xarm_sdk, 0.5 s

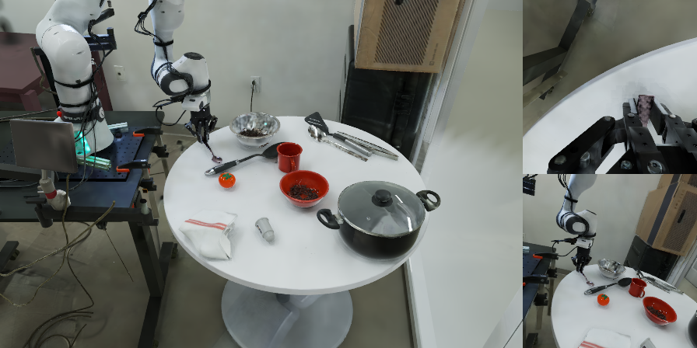R 344 194 27, 2 -3 -100, 86 51 0, 15. Camera 562 -1166 924, 1 79 -62, 100 -1 0
arm.set_servo_cartesian([344.0, 194.4, 27.0, 180.0, 1.8, 120.5])
arm.set_gripper_position(161)

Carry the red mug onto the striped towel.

arm.set_servo_cartesian([352.7, 194.1, 19.3, 180.1, 2.3, 119.6])
arm.set_gripper_position(338)
